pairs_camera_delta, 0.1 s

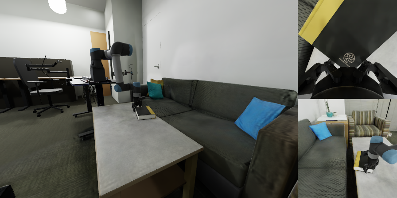R -125 122 1184, 0 97 24, -55 20 -81, 85. Camera 422, 0 -97 -24

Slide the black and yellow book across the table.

position x=+23 y=-2 z=+5 rotation rx=+0.0 ry=+4.5 rz=+1.1
